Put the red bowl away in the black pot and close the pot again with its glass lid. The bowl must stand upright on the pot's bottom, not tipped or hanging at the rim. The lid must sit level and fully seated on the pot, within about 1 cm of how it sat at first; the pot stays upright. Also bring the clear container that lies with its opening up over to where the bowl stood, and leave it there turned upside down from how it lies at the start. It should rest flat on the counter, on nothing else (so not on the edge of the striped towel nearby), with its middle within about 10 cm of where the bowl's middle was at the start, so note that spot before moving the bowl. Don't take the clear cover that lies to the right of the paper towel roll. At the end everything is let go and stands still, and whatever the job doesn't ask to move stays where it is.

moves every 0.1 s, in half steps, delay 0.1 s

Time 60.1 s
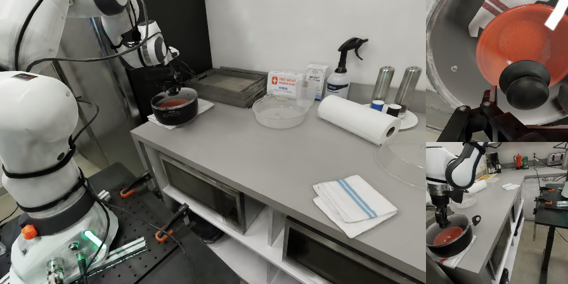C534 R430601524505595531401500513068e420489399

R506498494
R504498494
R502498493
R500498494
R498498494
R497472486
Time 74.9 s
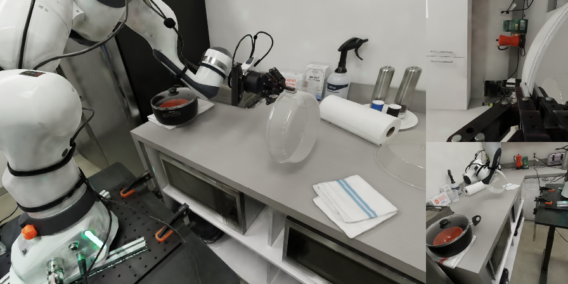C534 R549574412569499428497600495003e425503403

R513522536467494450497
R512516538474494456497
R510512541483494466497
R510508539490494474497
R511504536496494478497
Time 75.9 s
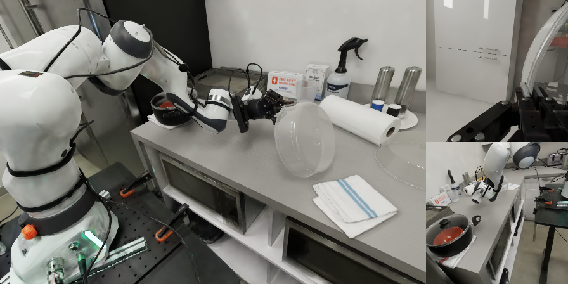C534 R550583413567466433520594473003e427531406

R504504524504496488497
R503500520507496491497
R503498520508496493497
R501498521508496493497
R501498521508496493497
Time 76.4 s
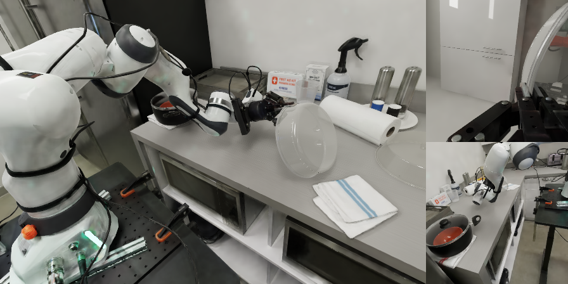C534 R551584414566464434522593472003e429533405

R500498517506496494497
R502500512505498496497
R500500506
hold
hold
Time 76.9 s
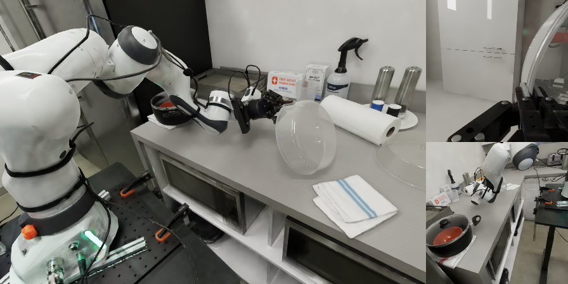C534 R551584416566465434525594475003e430534405

hold
hold
hold
hold
R499502498501500504514
R497504499507500508507
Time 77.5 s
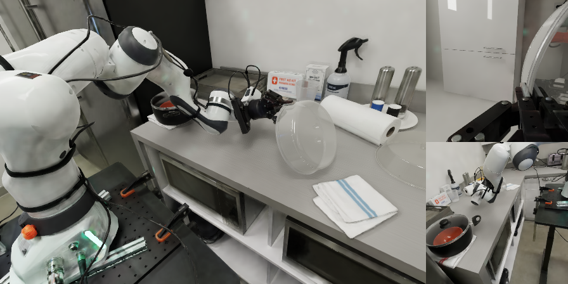C534 R551584416566465434525594475004e430534405

R497506499510500511512
R499510498514500516500
R499512496518500519511
R497514492518502521506
R483530500524504525519
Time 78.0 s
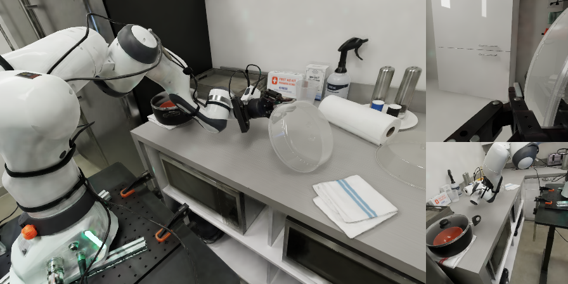C534 R551585418569470434521595479022e430532405

R469544509531504532514
R460558519534504535526
R455562523534502536517
R456568520535502538528
R461570516535502538523
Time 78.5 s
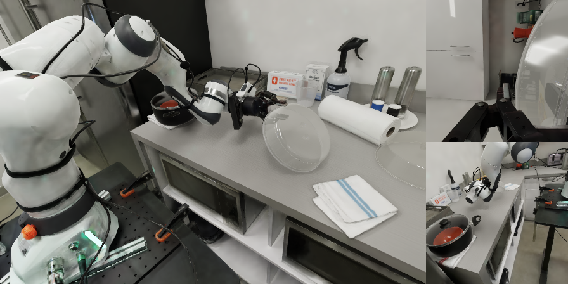C534 R546595424572493431506600496049e430526405

R465574510535504538529
R468576505533504539521
R473580501533504537518
R474582499530504536510
R479558495522504526500
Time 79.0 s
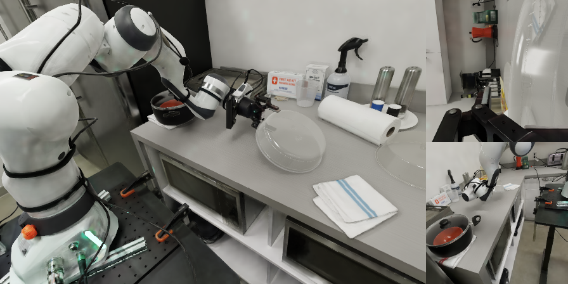C534 R542609428570519432487598514084e432521405

R479554495519502523500
R479550495518502521500
R479550495518502521500
R481536494514504516500
R481530494512504515500
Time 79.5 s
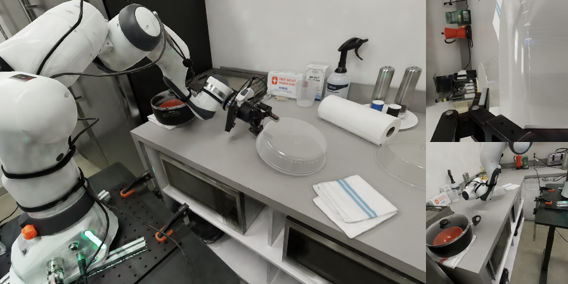C534 R542618428568531434478595522084e435520404

R483528493512502515500
R483528495512502515500
R483526493512502515500
R482524492511504513500
R482522492509504514500
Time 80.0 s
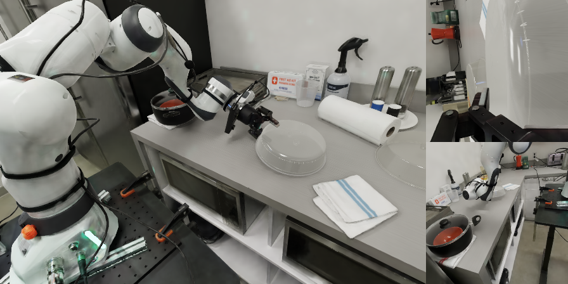C534 R541623429567537435474593526084e436520403

R483522493509502514500
R485518493509502512500
R485512493508502510500
R484506491505502509500
R484504491505502509500
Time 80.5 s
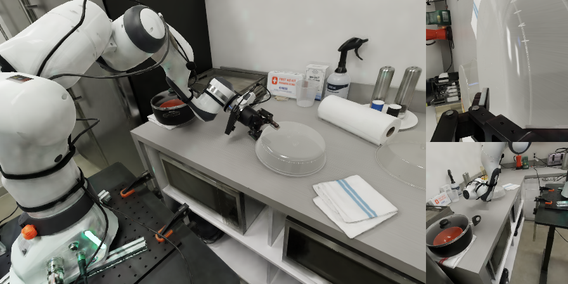C534 R541625429566540436472592529084e437520403

R484504491505502507500
R484502491505502507500
R486500490503502508500
R488498491
R492498495
